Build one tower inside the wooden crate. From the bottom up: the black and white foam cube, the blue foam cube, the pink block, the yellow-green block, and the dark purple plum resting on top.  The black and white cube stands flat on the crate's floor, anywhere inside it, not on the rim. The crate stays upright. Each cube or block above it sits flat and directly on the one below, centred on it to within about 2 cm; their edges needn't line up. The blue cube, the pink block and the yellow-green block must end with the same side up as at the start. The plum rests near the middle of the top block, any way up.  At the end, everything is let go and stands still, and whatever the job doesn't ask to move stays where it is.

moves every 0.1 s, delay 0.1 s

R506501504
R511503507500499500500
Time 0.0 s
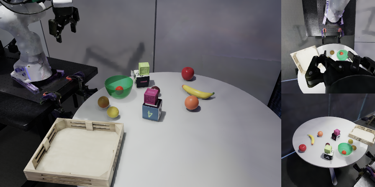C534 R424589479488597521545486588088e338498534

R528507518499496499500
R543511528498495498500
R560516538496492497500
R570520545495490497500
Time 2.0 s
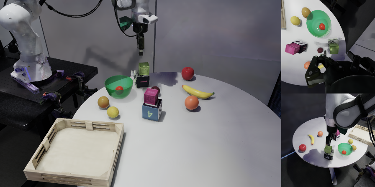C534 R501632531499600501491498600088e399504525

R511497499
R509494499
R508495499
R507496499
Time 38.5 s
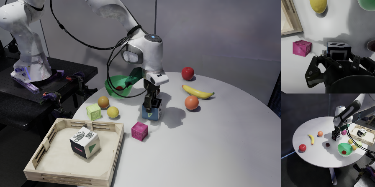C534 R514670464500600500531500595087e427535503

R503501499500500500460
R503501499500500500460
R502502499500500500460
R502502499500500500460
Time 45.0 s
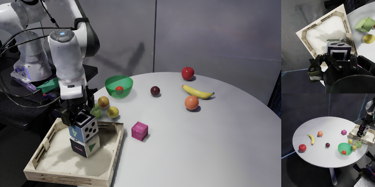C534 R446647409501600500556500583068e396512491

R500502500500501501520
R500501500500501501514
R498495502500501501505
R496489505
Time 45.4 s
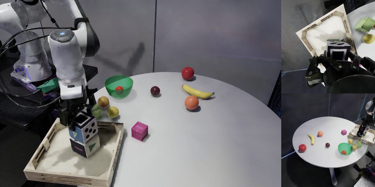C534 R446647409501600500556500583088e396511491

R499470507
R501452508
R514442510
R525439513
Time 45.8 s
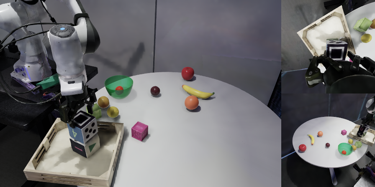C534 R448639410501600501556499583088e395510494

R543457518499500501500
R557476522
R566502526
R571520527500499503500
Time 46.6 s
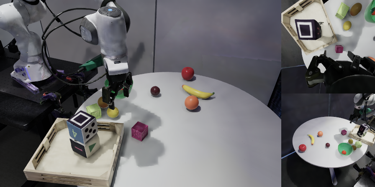C534 R486638426501600501554498584088e407516497

R550561507
R540562502
R525550497
R516537494
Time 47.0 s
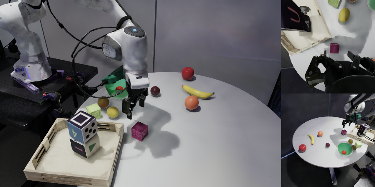C534 R497654430499600501554500584088e417527494

R510519493
R508506494
R506499496
R505497496
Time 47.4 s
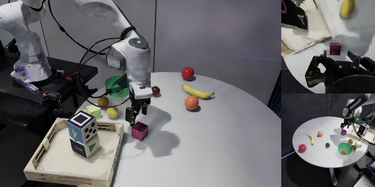C534 R499661429499600500554500584088e421533492

R503498497
R502499498
R501500498
hold
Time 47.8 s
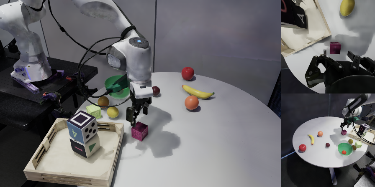C534 R500661429500600500555500584088e421533492

hold
hold
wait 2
R503506499
R505510497
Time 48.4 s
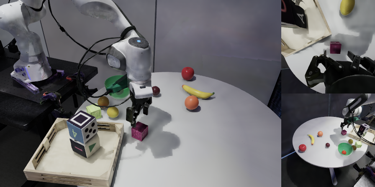C534 R500661428500600500556500583088e421534492

R505522497
R504532497
R503537498
R503537498
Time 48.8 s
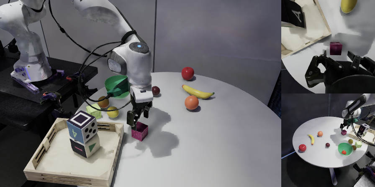C534 R501666428500600500556500583088e422536491

R504529497
R504520497
R502510499
R499503501
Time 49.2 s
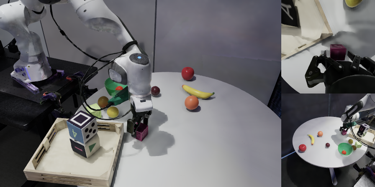C534 R500676428500600500556500583088e425542489

R499499501500499500460
R499498501500499500460
R498498501500499500460
R498498501500499500460
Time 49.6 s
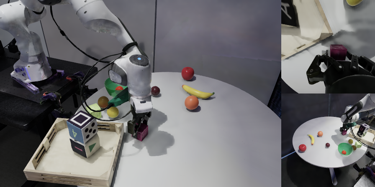C534 R501677428500600500556500583071e425543489

R498498501500499500460
R498498501500499500460
R498498501500499500460
R498498501500499500460
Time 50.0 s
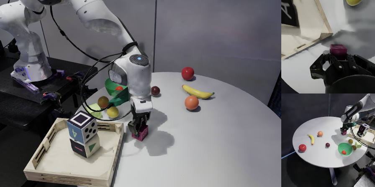C534 R501677428500600500556500583048e425543489

R498498501500499500460
R498498501500499500460
R498498501
R498498501
R498498501
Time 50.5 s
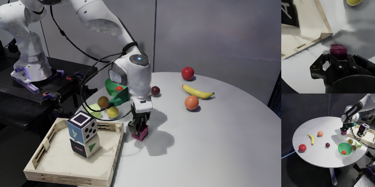C534 R501677428500600500556500583048e425543489

R498498501
R498498501
R499498501
hold
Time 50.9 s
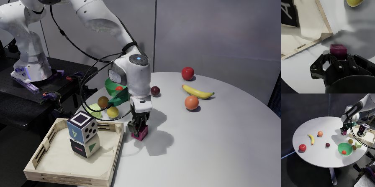C534 R500677429500600500555500583048e425542489

hold
hold
hold
hold
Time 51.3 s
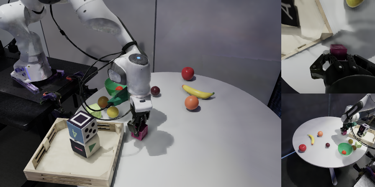C534 R500676429500600500555500583048e424541490

hold
R500495500
R500488500
R497470502
R493453503
R488433502
R483419500
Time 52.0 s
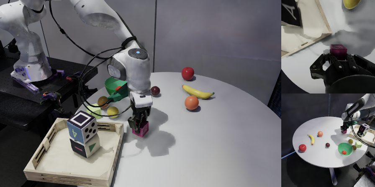C534 R501666428502600499555499583048e421535491

R475413495
R468414491500500503490
R453423487500500503490
R442433484500500503490
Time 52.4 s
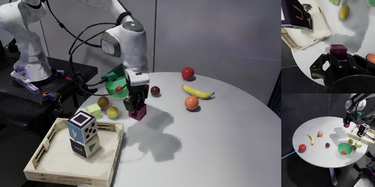C534 R496640425503600500556498583048e412522495

R430449478500500503490
R423461474500500503490
R418474471500500503490
R417482470500500503490
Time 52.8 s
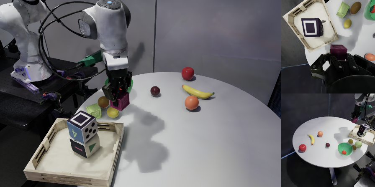C534 R476626417503600500556498583048e400511497

R420493472
R425501475
R445512482
R463521487
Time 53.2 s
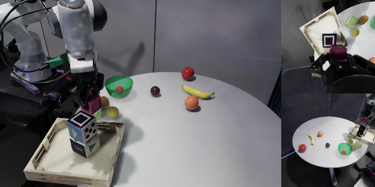C534 R455625409501600502557498582048e392507497

R483523493
R495521495
R499517498
R499514499
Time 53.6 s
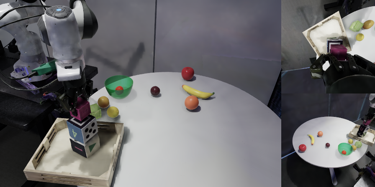C534 R447631409500600501556499583048e390506496

R501510498
R502506496
R504503494
R504501493
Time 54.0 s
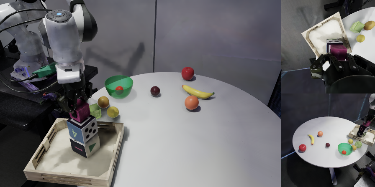C534 R446633410500600501556499583048e390507496

R504501493
R504501493
R503501494
R502502495
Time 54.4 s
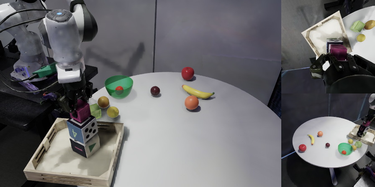C534 R446633410501600500556499583048e391507496

R501501495
R501501495
R501500496
R500500498
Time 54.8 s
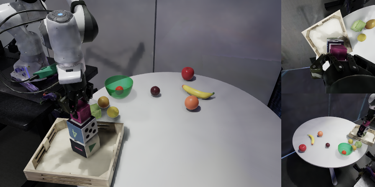C534 R447634409501600500556500583048e391507495

hold
hold
hold
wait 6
R499499501500501500530
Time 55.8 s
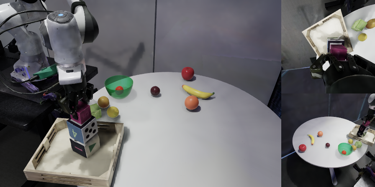C534 R447634408500600500556500583048e392507495

R499499501500501500530
R499499501500501500530
R500499501500501500522
R498493504500501500525
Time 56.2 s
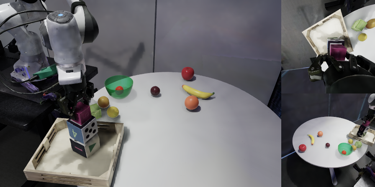C534 R447634408500600500556500583072e392507495

R496486507500500500516
R495468509500499500508
R495451511500498500500
R497443521500492500500
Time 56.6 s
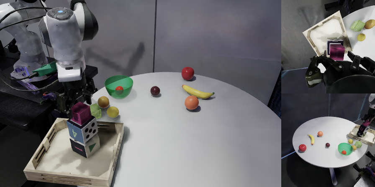C534 R447628409500600500556500583088e389505498

R499441530500487499500
R499459547500474499500
R498478562500461499500
R495502573500451499500
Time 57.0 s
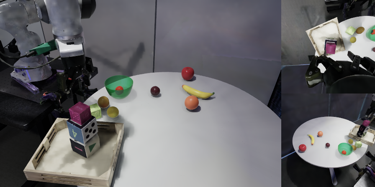C534 R448613418500600500539500592088e381500505

R492517579500445499500
R492531578499443498500
R492539576498443498500
R492552568498451497500
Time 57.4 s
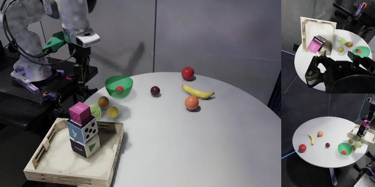C534 R447620441498600502486498599088e375497513

R493561561498458497500
R493571547498469497500
R494578535499477497500
R497578521499486498500
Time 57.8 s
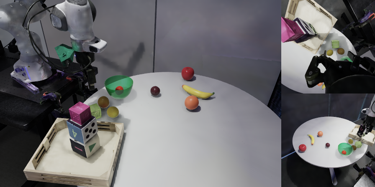C534 R445639458498600501452499588088e378498513

R500576511500491498500
R502560504499495498500
R503545499499496498500
R504527497499497498500
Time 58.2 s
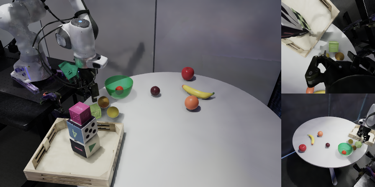C534 R444658462498600501447498585088e389502508

R505513495499498497500
R506504495499498497500
R506501495500498497500
R505501495500498497500
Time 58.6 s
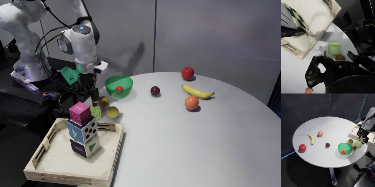C534 R444660462498600500447498585088e393504506

R504502496500499497500
R503502496
R502503498
R501503499
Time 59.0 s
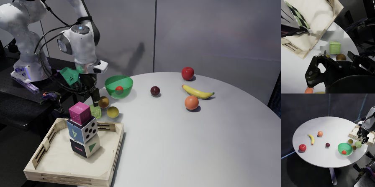C534 R445660461500600501446500584088e393504506

hold
hold
hold
hold
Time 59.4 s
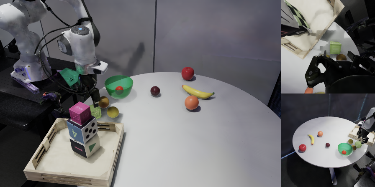C534 R445661461500600500446500584088e394505505

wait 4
R502504498
R504508496
R504521496500501501500
R503533497500502501500
R502538498
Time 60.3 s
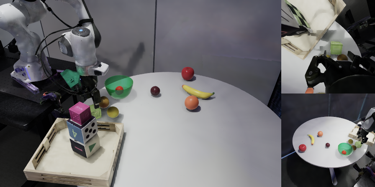C534 R446664460500600500447500585088e397507503

R501539498
R501532498
R502524498
R500513500
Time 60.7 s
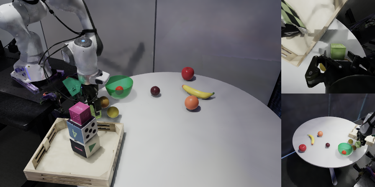C534 R446674460499600501448499585088e403512499

R498506502
R498501502500500499460
R498499502500500499460
R498499501499499499460
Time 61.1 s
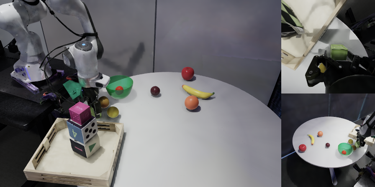C534 R446676461500600501448499585076e405514497

R498499501499499500460
R497499502500499500460
R497499503500499500460
R497499503500500500460
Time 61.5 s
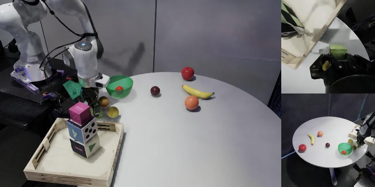C534 R446676460500600501448500585048e405514497

R497499503500500500460
R497499503500500500460
R497499503500500500460
R497499503
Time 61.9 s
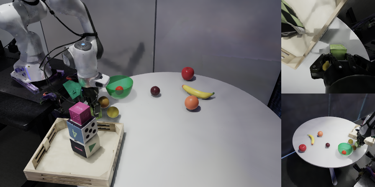C534 R446676460500600500448500585048e404514497

R497500503
R497500503
R497500503
R497500502
R497500502
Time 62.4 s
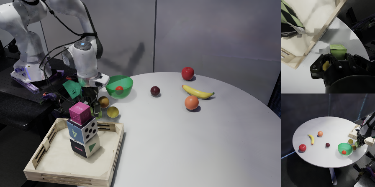C534 R446676461501600500448501585048e404514497

R498500501
hold
hold
hold
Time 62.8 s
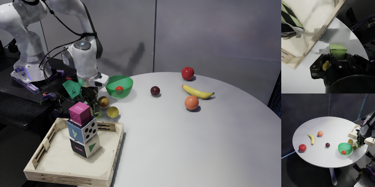C534 R445676461500600500448500585048e403513498

hold
R500493500
R500487500
R498468501
R499449499
R502425493498501499490
R505409489498503499490
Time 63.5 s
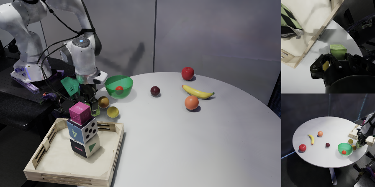C534 R443671462498600502447497585048e399509501

R508400482498507498490
R510398477497510498490
R508403467497517498490
R509409458497522499490
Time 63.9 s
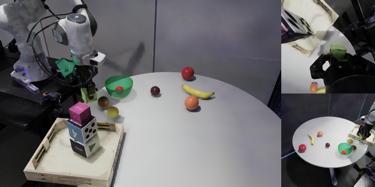C534 R444645458499600503452497588048e382499511

R509419444497533499490
R509428432497541500490
R510439421497550501490
R512446413497554502490
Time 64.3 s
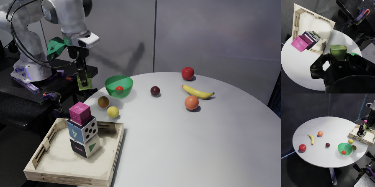C534 R444622445502600503483497598048e370496515

R515457409498555503490
R517467406498553503490
R518490416498543503490
R518508428499533503490
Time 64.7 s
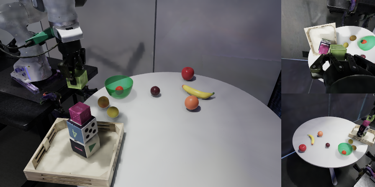C534 R444607420502600501539498592048e375498509

R517526447499522503490
R516535462499514502490
R515531473498508501490
R515523478497506500490
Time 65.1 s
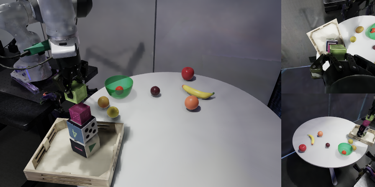C534 R445617412500600503553497584048e383502502

R511513483496504500490
R509506487496504499490
R509500488496503499490
R509498489496503499490
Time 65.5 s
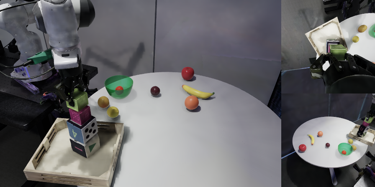C534 R445621411499600503554498584048e386503500

R509498489496503499490
R509498489496503499490
R509498489496503499490
R509498489496503499490
R508499490497502499490
R506499493
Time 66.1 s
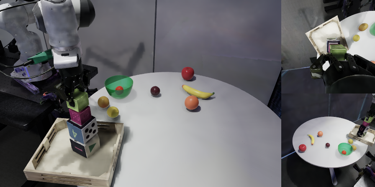C534 R446621410500600501556499583048e386503500

R504500494
R502499495
R501499496
R501499497
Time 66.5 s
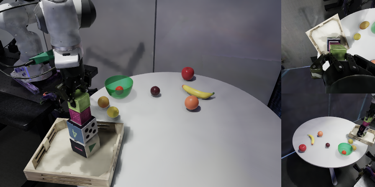C534 R447621409501600500556500583048e387504499

hold
hold
hold
R499500502
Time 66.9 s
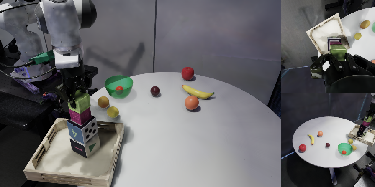C534 R447621408500600500556500583048e387504499

R499500502
R499500502
R499500502
R499500502
R499500502
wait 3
R499499500500500500530
